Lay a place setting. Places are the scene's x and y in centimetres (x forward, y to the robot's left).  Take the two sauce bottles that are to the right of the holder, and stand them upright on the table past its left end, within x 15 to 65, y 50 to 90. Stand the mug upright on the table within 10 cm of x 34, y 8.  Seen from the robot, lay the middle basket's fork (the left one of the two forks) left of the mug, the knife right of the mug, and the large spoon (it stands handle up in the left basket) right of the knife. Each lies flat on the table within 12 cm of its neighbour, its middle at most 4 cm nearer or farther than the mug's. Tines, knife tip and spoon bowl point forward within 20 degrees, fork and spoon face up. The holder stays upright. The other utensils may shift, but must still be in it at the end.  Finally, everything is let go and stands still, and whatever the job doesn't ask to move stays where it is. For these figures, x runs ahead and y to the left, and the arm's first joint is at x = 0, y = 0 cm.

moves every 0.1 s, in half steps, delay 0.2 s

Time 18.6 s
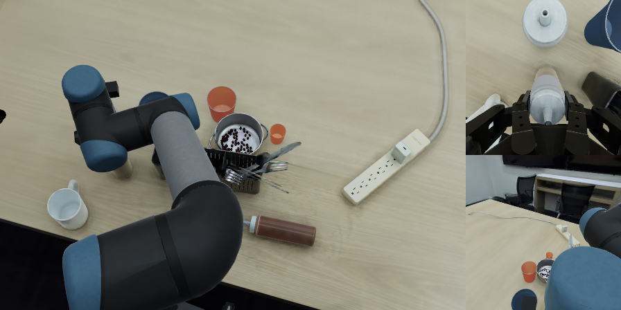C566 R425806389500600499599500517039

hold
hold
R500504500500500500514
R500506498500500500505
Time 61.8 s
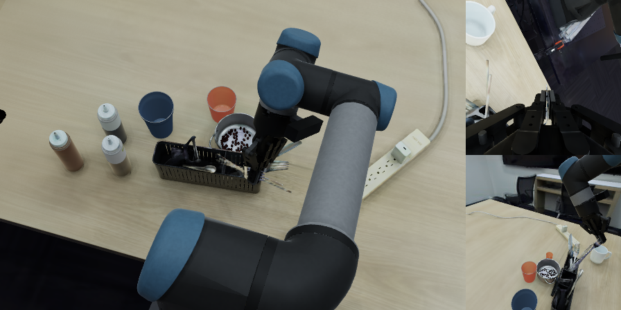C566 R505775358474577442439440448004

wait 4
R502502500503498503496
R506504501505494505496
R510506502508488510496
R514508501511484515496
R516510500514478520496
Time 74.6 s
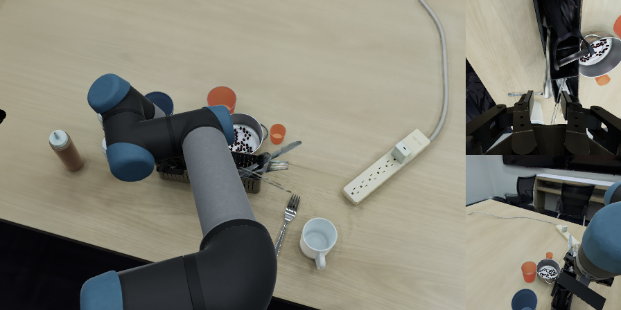C566 R475790375549587493534489593036

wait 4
R512520501
R535558500
R546576497
R542566498
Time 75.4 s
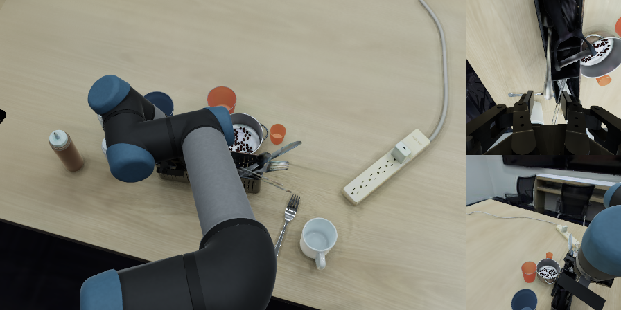C566 R475791375549587492534489593036

R532548497
R519526498
R510514500
R506506499
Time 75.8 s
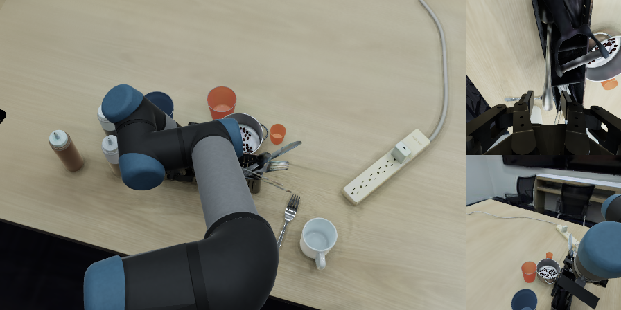C566 R480799375549587492534489593036

R504504501
hold
hold
hold
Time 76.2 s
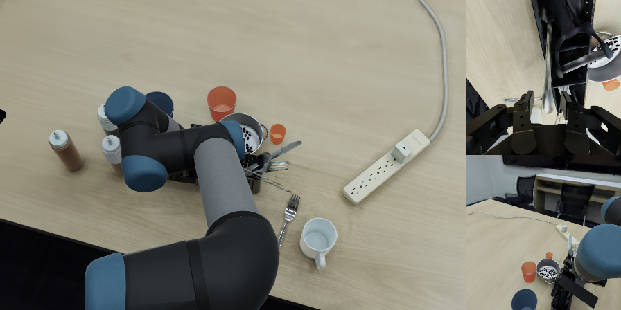C566 R481800375549587492534489593036

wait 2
R498498500500500500464
R498498500500500500464
R498498500500500500464
hold
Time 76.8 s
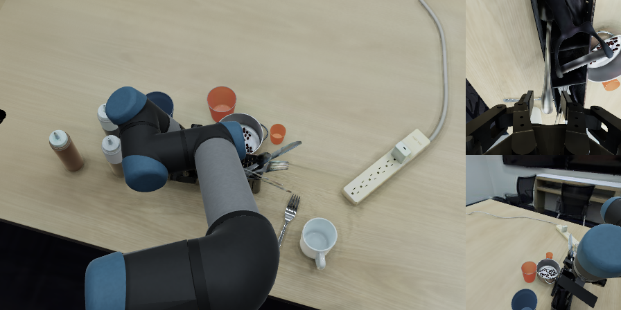C566 R481801375549587492534489593036

R502486500500500500478
R506474499500500500486
R506474499500500500486
R510466500500500500486
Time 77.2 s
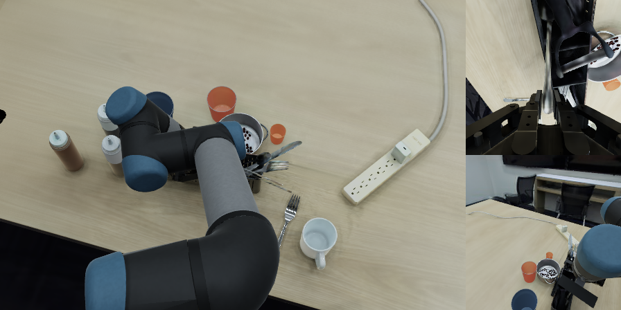C566 R481800374549587492534489593014

R513462499
R515456499
R512460501
R514458501
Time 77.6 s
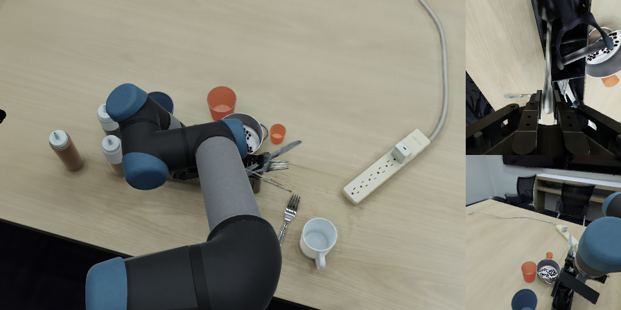C566 R482798374549587492534490593014

R515456499
R516454500
R515460499
R516460500
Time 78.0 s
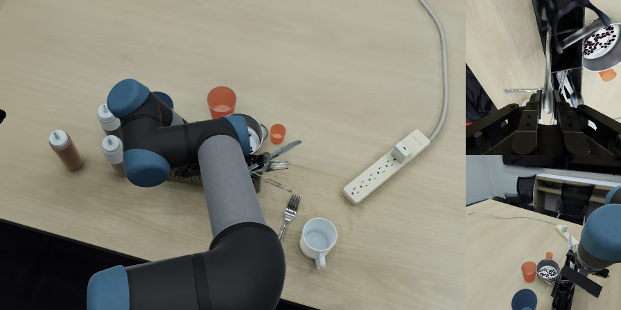C566 R483793374549587491534490593014

R521460499
R525458500
R521464499
R525466498
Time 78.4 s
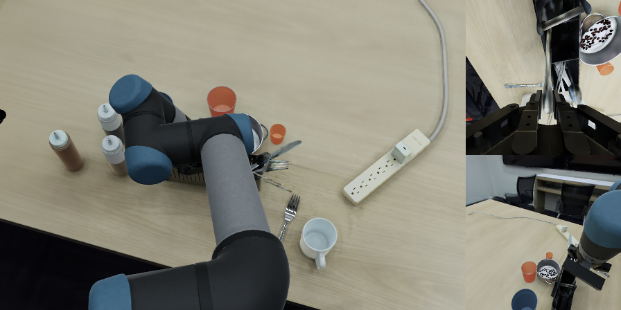C566 R485788373549587491534490593014

R528466496
R532466497
R528472496
R532474495
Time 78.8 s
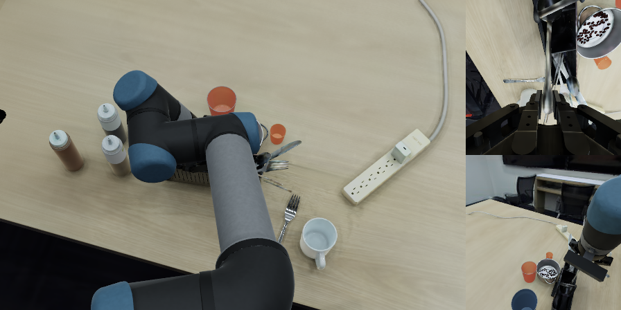C566 R488785373549587492534490593014

R534474494
R537472492
R531476493
R532476493
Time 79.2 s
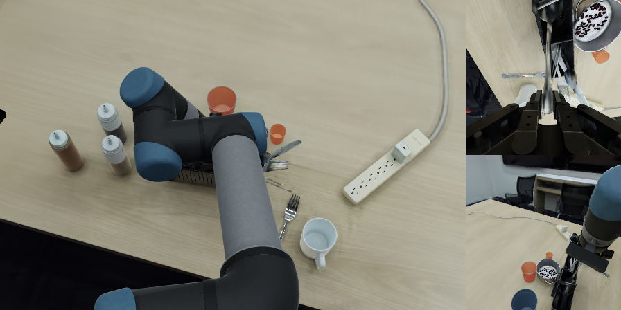C566 R491782373549587492534489593014

R535476492
R537474492
R532478493
R533476491
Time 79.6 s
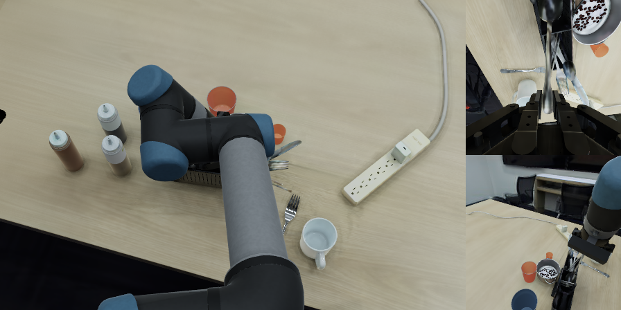C566 R495779372549587492534489593014

R535476492
R537474490
R531478493
R533476491
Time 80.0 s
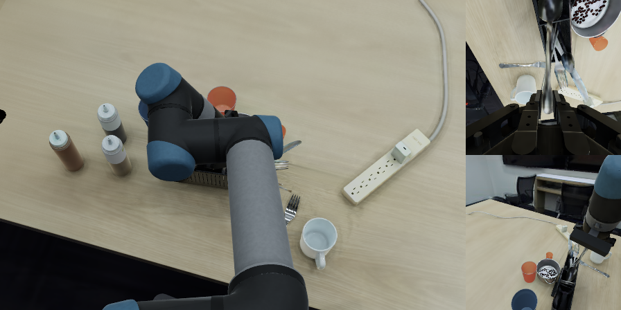C566 R499776372549587492534489593014

R533476491
R529478492
R522484493
R515490496
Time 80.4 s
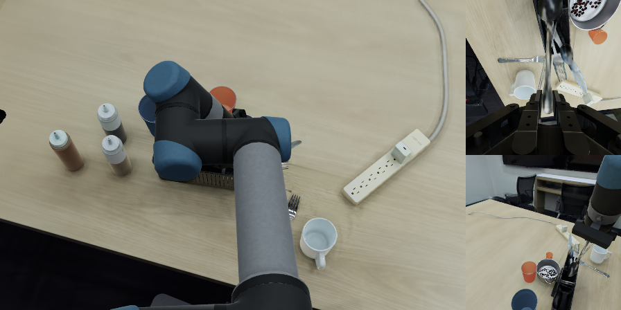C566 R503773371549587492534489593014

R509494496
R505496497
R502498499
hold
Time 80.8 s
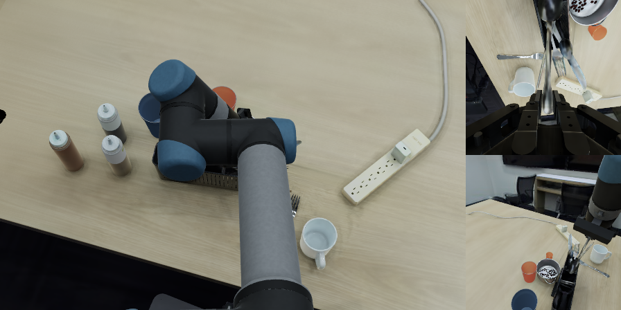C566 R505772370549587492534489593014

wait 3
R512502493506508501490
R542506471520528509490
R580514441541560518490
R615522408561592527490
R633530382580618536490
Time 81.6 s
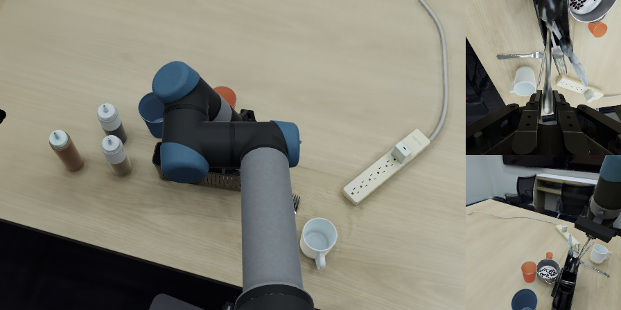C566 R507772369548588492538487591014

R635536368590634538490
R621538367592636537490
R596538381585622533490
R569530410568596525490
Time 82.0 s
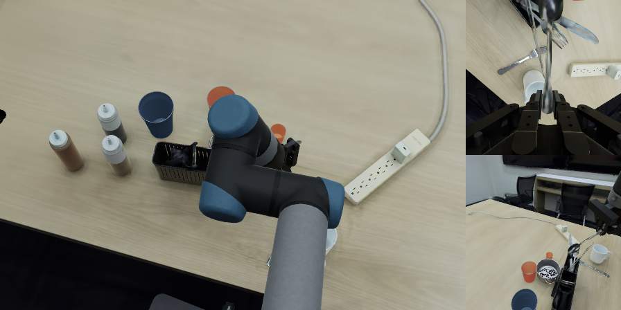C566 R523775356534594501576472559014

R543520440546564515490
R523512466527538509490
R510506484516520504490
R503504495508510502490
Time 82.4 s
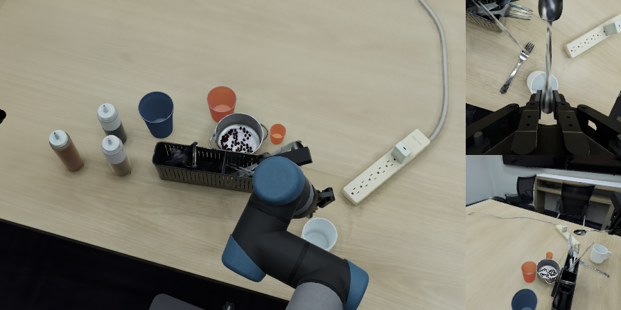C566 R532779344527595516595471513014

hold
hold
hold
hold
